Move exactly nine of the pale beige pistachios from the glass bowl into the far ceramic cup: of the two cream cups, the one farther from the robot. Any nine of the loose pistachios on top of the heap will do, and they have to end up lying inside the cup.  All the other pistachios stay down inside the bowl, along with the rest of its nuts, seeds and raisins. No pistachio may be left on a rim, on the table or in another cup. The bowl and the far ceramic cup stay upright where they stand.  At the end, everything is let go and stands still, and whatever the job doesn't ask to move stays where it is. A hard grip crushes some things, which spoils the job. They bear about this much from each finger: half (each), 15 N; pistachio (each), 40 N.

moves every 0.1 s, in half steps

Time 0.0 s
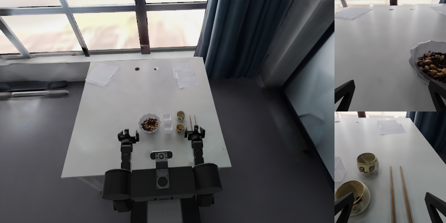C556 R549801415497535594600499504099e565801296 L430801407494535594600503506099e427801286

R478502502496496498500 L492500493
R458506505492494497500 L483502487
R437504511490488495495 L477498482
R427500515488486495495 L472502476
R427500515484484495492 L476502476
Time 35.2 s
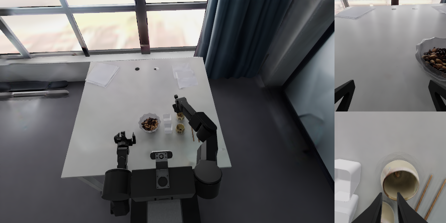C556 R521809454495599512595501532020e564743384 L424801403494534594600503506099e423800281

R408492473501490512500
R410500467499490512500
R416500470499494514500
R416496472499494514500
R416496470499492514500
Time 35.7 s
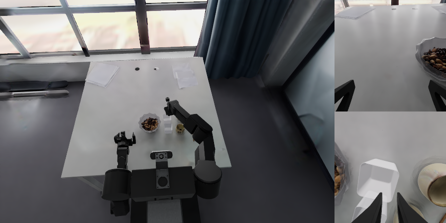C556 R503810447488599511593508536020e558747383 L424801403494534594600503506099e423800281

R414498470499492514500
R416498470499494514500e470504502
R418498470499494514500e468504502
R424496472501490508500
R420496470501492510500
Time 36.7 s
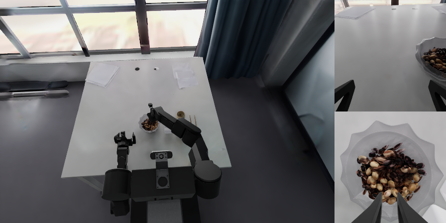C556 R468811434471595510587522544020e542752382 L424801403494534594600503506099e423800281

R467514490
R474520494498500504500
R473522490
R479516490
R484516495
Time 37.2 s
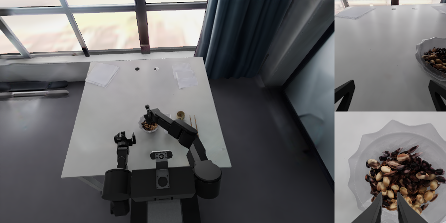C556 R462814433470595509586523545020e536753381 L424801403494534594600503506099e423800281

R490516499
R492518497
R490516497
R488516497
R488516497
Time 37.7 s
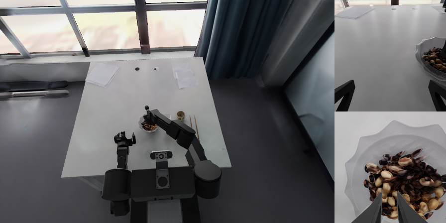C556 R461818433469595510586523545020e534754380 L424801403494534594600503506099e423800281

R492514495
R496508496
R496504496
R494500498
R496500498
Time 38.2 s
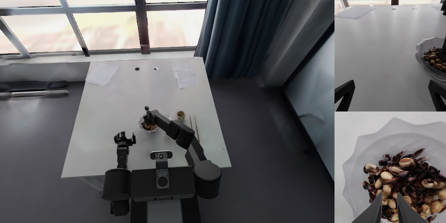C556 R461819433469595509587524544020e533754380 L424801403494534594600503506099e423800281

R496500498
hold
hold
hold
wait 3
R494512500
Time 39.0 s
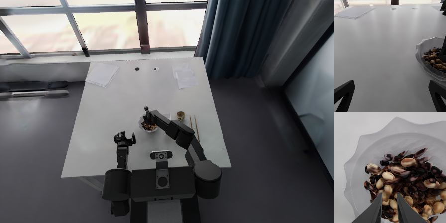C556 R460819433469595509586524544020e532754380 L424801403494534594600503506099e423800281

R490522497
R490526495
R494524498
R502516502
R506506502
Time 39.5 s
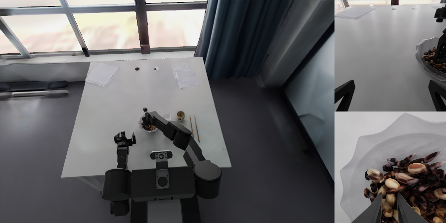C556 R458824433468595509586525544020e528754379 L424801403494534594600503506099e423800281

R506502500500500500495
R506502502500500500495
R506502502500500500493
R508502503500500498494
R506502502500500498495
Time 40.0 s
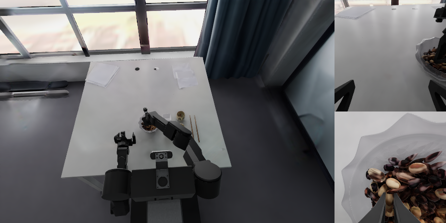C556 R457824432468594508586525545011e528754379 L424801403494534594600503506099e423800281

R506502502
R506502502
R506502502
R506502502
R506500502
R506488506
R507476509
R509444511
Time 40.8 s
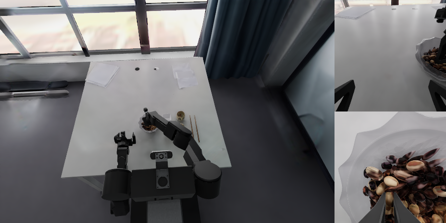C556 R459823432470595506587524543011e529754379 L424801403494534594600503506099e423800281

R509416513
R491424515508496507500
R477448512507494509500
R480474501504496504500
R482478501
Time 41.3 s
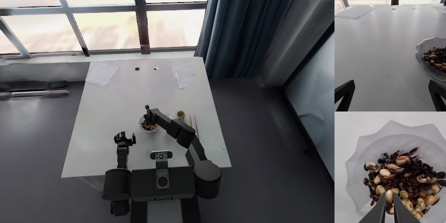C556 R462816434471595507587523543011e534752381 L424801403494534594600503506099e423800281

R482478503
R484478503
R486480501
R488484501
R492490503
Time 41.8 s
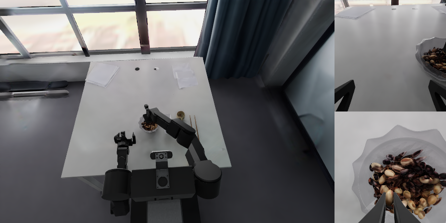C556 R460814434470595508586524545011e534752381 L424801403494534594600503506099e423800281

R496496502
hold
hold
hold
R525496508
R547488513500502498500
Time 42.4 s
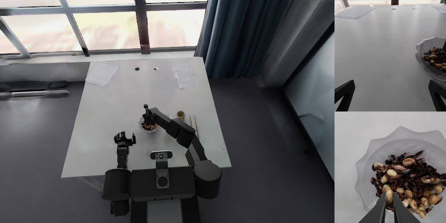C556 R461813434469595508586524545011e535751382 L424801403494534594600503506099e423800281

R572486523500504494500
R582488530501506492500
R576488528503506492500
R572490523503504492500
R575494522503502492500
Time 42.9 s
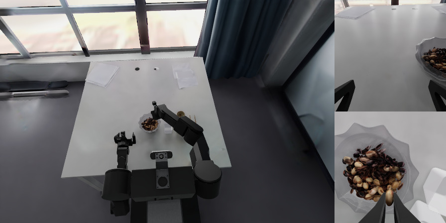C556 R478810439475596509589520541011e546750383 L424801403494534594600503506099e423800281

R578496524503504490500
R580498524501504488500
R577496522501504488500
R578498524503506486500
R583500522503504486500
